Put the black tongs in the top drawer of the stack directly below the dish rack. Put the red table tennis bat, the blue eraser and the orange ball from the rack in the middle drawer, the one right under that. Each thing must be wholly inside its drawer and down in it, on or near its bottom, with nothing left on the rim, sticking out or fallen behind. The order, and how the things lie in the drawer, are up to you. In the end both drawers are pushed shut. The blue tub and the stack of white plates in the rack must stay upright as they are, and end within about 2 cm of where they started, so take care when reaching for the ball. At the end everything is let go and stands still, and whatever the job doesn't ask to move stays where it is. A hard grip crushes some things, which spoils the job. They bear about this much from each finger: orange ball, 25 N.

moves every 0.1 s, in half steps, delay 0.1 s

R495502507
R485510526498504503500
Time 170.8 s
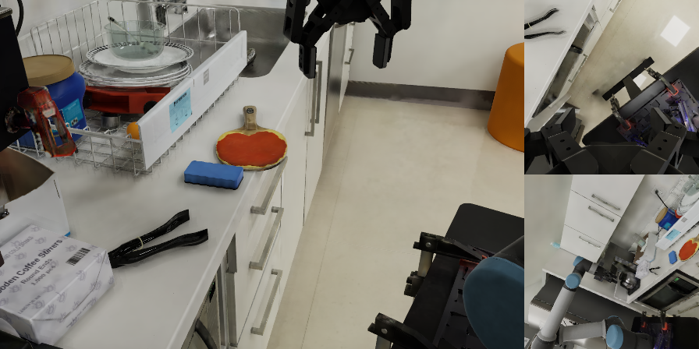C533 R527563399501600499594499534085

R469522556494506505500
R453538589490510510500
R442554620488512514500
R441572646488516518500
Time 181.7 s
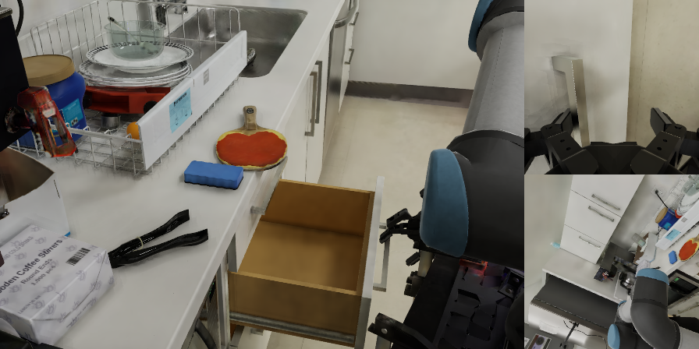C533 R584721502437578501576562482085

R526498494
R523498494
R523498494
R522496496
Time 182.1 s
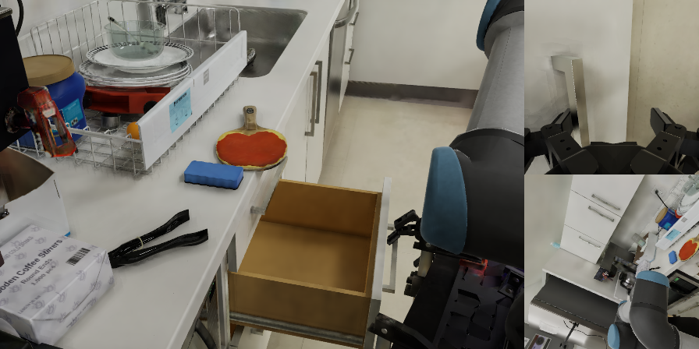C533 R588721501437578501576562482085

R517496497
R530458499
R549420499
R543384501
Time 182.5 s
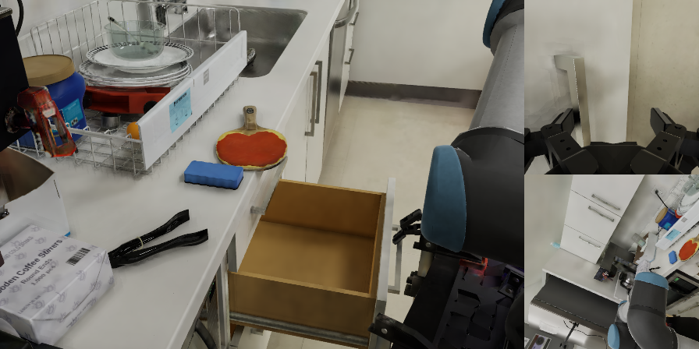C533 R592718500437578501576562482085

R521378502
R488376504499498494500
R473380508500498490500
R446392512502494482500
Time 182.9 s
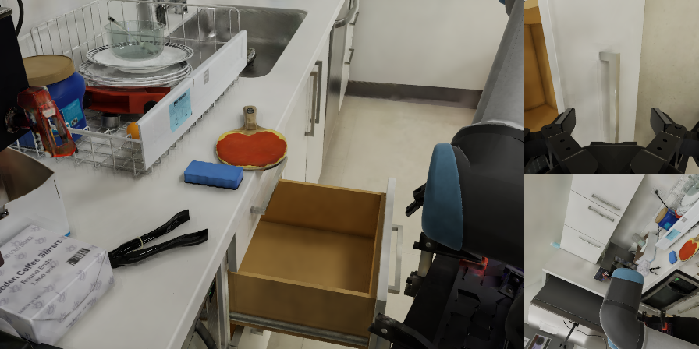C533 R594697501439579500578560482085

R432400514503492478500
R420408518504490473500
R417410518503490471500
R416412520503490471500
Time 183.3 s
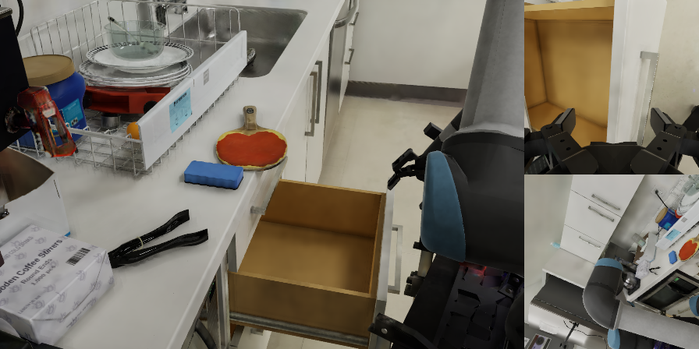C533 R582679503450587499586549487085

R414412519503490471500
R417412518503490471500
R414410519505490472500
R416410520505490472500
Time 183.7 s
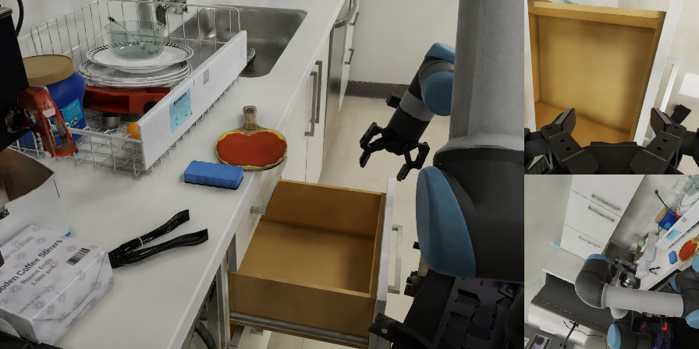C533 R567664507467594498594532494085

R416410520505490472500
R418410521503488471500
R415408522503488471500
R415408522503490471500
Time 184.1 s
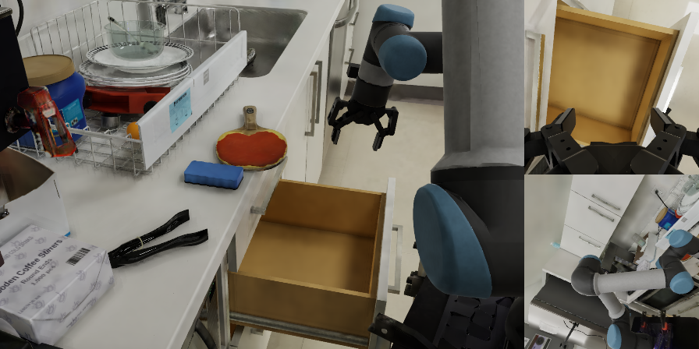C533 R551648510485599498599515501085

R415408522505490472500
R447440514504494481500
R478470507503498492500
R500494500
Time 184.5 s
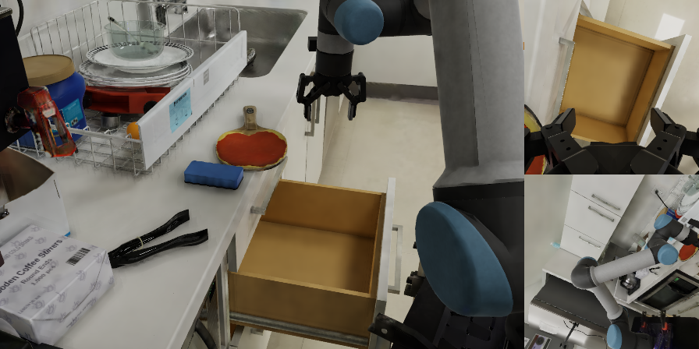C533 R539636513500600500600500506085

R500494500
R500496500
R502496501
hold
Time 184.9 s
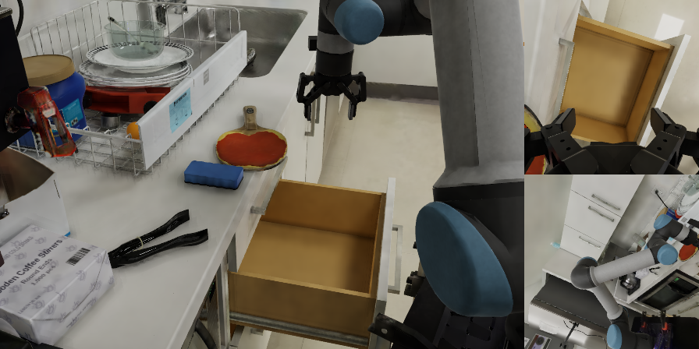C533 R539635513500600500600500506085

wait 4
R483498508
R437496525
R376494543
R326496548
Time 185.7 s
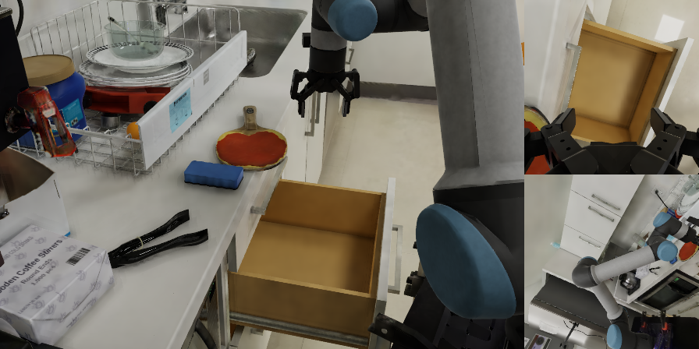C533 R532634516500600500600500506085

R307498538
R323502522
R375506509
R441508501
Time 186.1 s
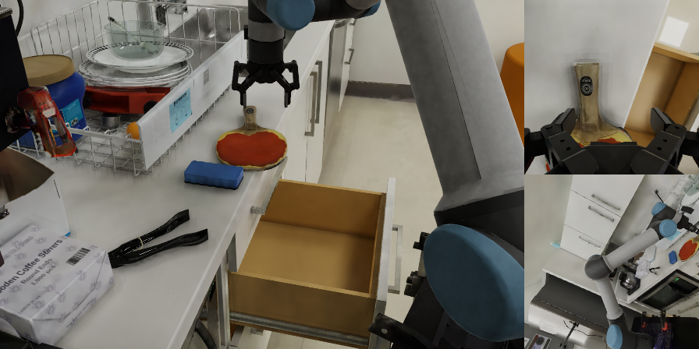C533 R501632522500600501600500506085

R484508499
R498508499
R498506499
R498508499
R498508499
R498506499
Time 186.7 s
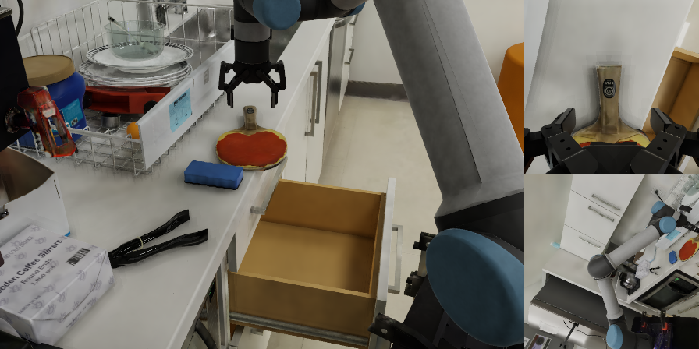C533 R496633523500600500600500506085

hold
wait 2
R497512501500502500500
R496524502500506500500
R495524504500506500500
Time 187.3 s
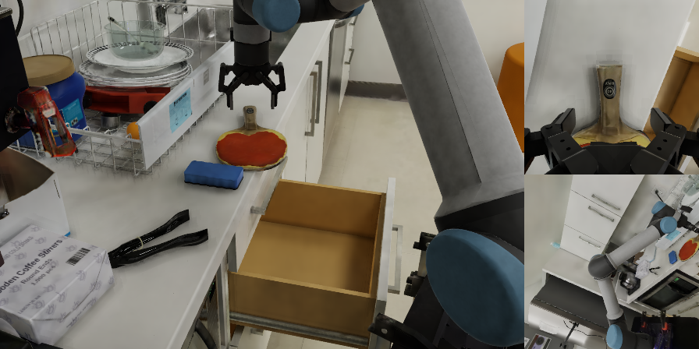C533 R496634522500600500600500505085

R496518502
R499516502
R500516500
R500514500
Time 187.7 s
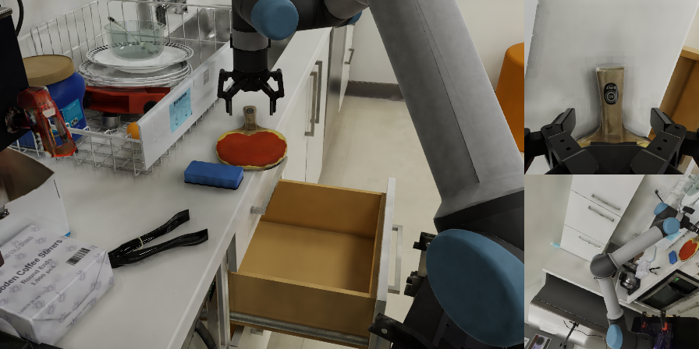C533 R495638523500600500600500503085

R500508500500500500485
R500508500500500500485
R500504500500500500472
R500504500500500500485
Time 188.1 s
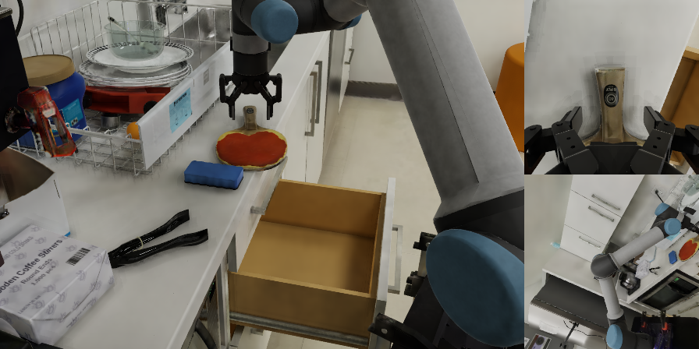C533 R495639523500600500600500503069

R500502500500500500487
hold
hold
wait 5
R501500498500500500460
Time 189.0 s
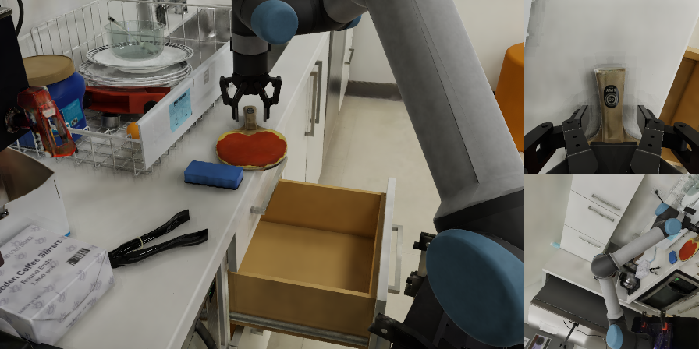C533 R495640523500600500600500503055

R501500498500500500460
R501498498500500500460
R500496500500500500463
R500496500500500500464
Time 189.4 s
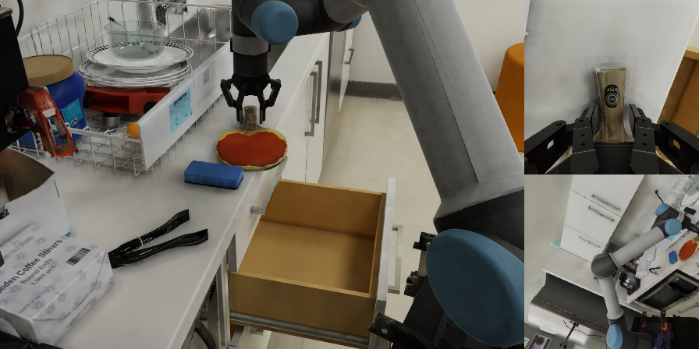C533 R496640523500600500600500503036

R500494500500500500464
R514456497
R531418494
R554396488
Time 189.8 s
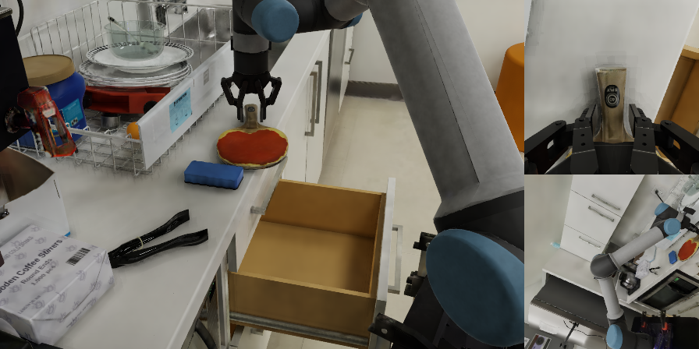C533 R497636522500600500600500503036

R566404485500502500490
R581416480
R587424479500504500490
R592428478
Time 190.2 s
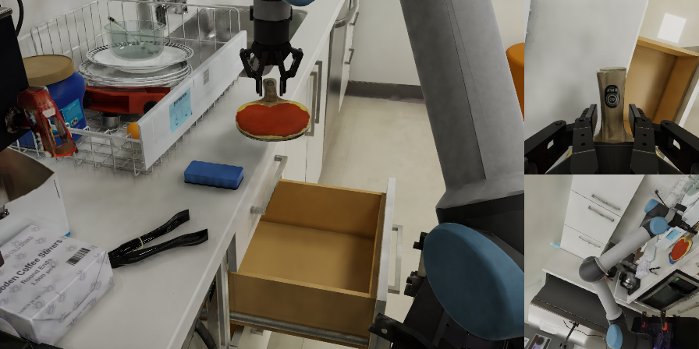C533 R509620519500600500600500502036

R592430478
R592430478500502500490
R592430478
R592430478500504500490
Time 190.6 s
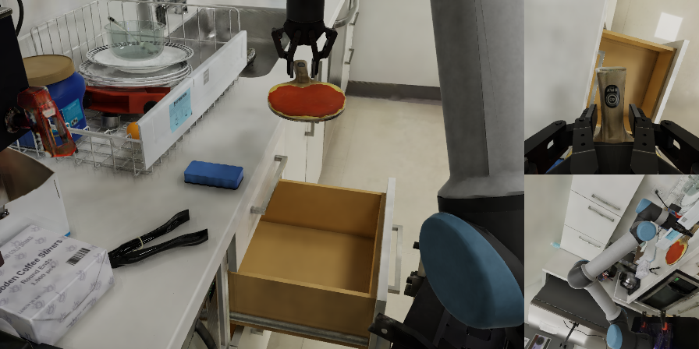C533 R525608516500600500600500501036

R592430478
R559454485
R526478494
hold
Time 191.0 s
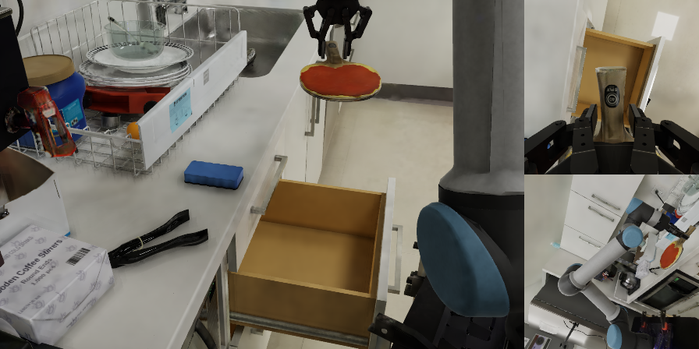C533 R538597513500600500600500499036

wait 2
R501516506
R497562525
R492630548
R490700561
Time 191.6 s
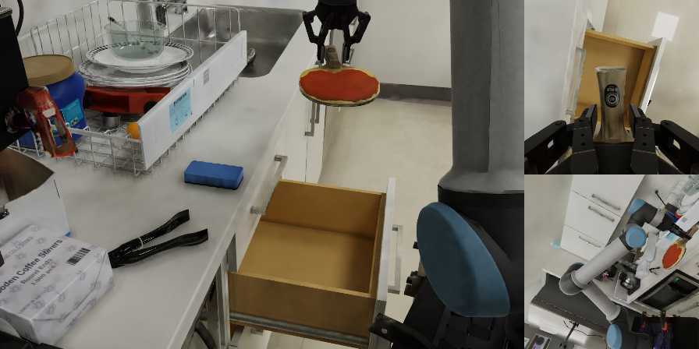C533 R538603515500600500600500499036

R488756560
R491798545
R495704521
R499712502
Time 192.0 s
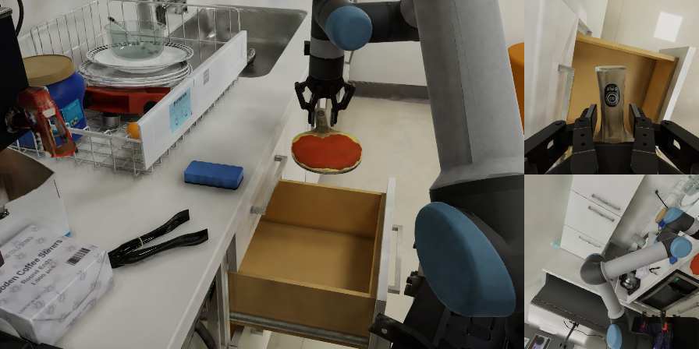C533 R536642524500600500600500499036

R501740481
R502714479
R505698460
R507700444
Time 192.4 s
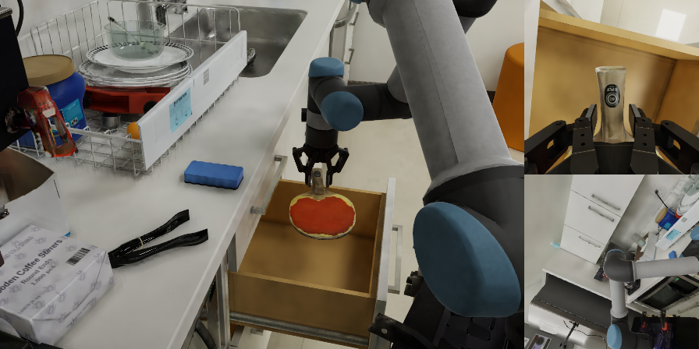C533 R537684523500600500600500499036

R511746420
R509686426
R507616447
R504552473
